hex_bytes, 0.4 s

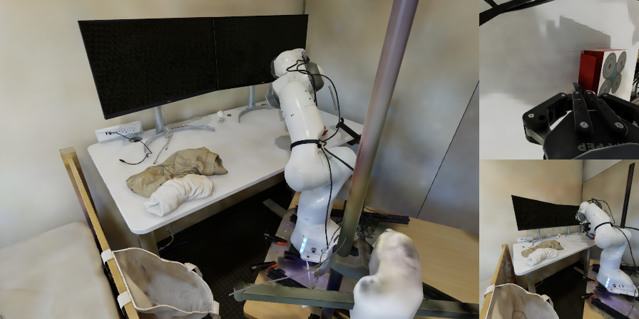R 348 535 1368, 15 95 -26, 45 -30 -84, 4. Camera 609, 0 51 86, 100 0 0

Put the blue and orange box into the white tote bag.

54E970505A347D592EFFF
